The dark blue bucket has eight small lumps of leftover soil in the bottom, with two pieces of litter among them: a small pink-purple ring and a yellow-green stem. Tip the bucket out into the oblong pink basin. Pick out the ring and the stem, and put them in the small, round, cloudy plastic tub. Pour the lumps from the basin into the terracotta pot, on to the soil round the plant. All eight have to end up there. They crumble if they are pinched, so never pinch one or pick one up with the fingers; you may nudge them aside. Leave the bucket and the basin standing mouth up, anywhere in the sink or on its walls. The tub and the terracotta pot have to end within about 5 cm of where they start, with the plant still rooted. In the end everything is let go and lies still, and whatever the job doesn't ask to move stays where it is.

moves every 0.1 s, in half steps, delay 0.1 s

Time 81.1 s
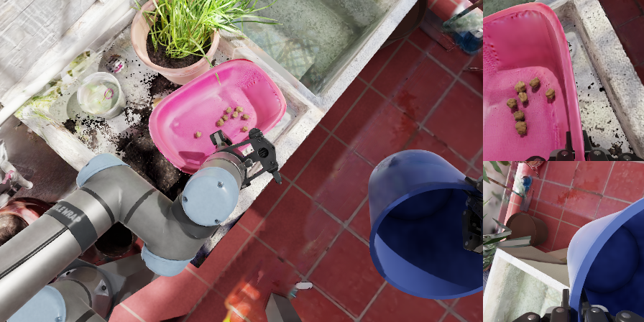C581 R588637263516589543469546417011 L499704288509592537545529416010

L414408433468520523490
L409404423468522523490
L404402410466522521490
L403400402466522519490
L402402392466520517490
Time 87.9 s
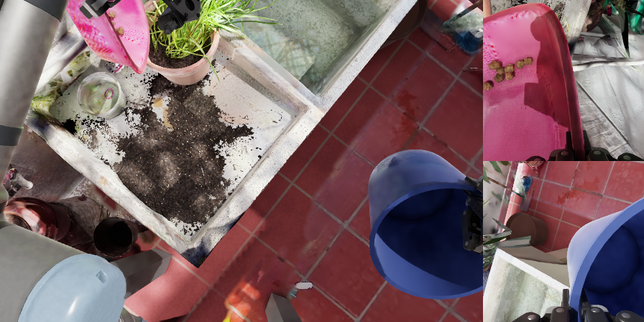C581 R588637263516589543469546417011 L440643336423563494470455416010

L548510507501510530490
L548510507501510528490
L548510507501510528490
L548510507501510528490
L548510505501510528490
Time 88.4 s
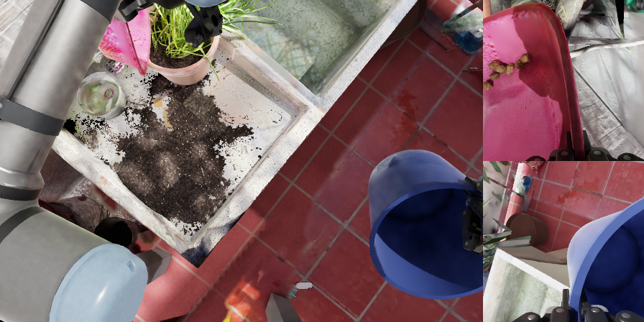C581 R588637263516589543469546417011 L447644337414550498473451417010

L548510503503510530490
L548510499505510531490
L549510495505512529490
L547510492507512529490
L537508493506510523490
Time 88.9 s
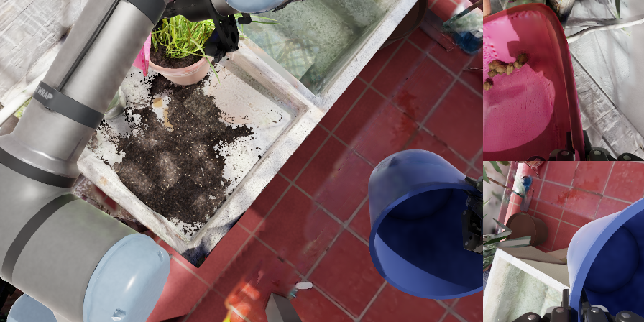C581 R588637263516589543469546417011 L453646337407536504477448418010

L535508491506508521490
L533508491504508518490
L531506493504506518490
L529508493504508518490
L527508493504508517490
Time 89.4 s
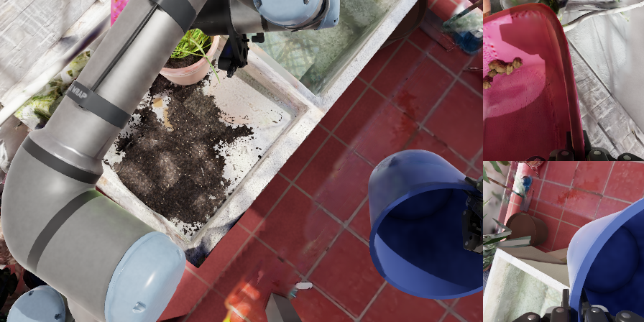C581 R588637263516589543469546417011 L458647336404525508479448417010

L527508493504508517490
L525508494505506515490
L523508494505506513490
L520508496505506513490
L518506496505506511490
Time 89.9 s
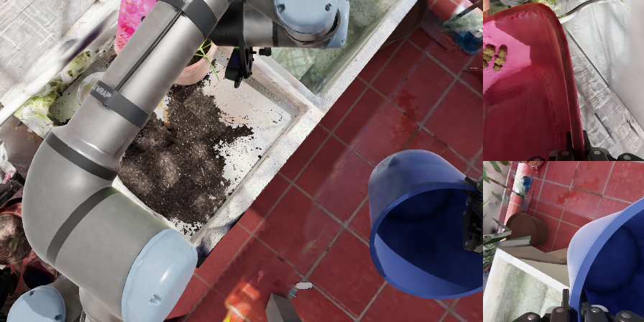C581 R588637263516589543469546417011 L462648335402516513481448417010

L517506496503504510490
L515506495503504510490
L514506497503504508490
L512506497503504506490
L512504497501504506490
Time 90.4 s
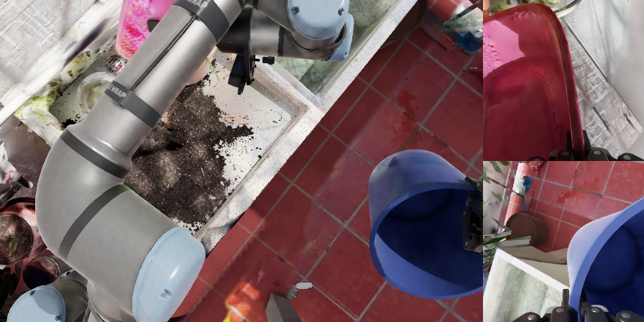C581 R588637263516589543469546417011 L464649334402511515481448416010

L510504499501504506490
L510504499501502506490
L510504499501502506490
L510504499
L510504497502502504490
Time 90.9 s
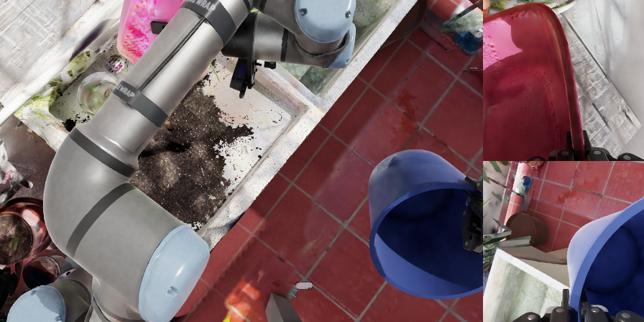C581 R588637263516589543469546417011 L465649334402508516482449416010

L508504497502502504490
L508504497502502504490
L508504499501504506490
L510504499501504506490
L510504499501504506490
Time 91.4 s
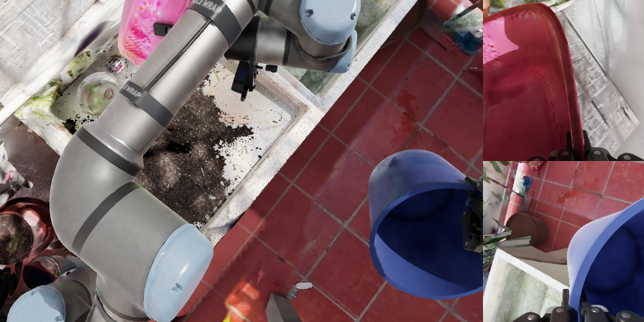C581 R588637263516589543469546417011 L466650333402506517482449416010

L508504499
L508504499
L506502499
L504502500
hold
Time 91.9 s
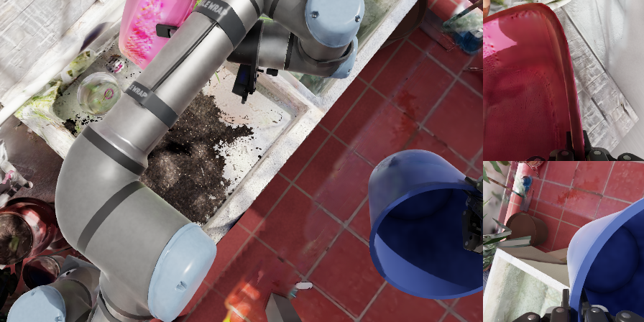C581 R588637263516589543469546417011 L467650333402503519482449416010

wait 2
L499498494502498498490
L486486475507492495490
L469472445515484485490
L449458407522472476490
L430450367532462465490
L418450331537454453490
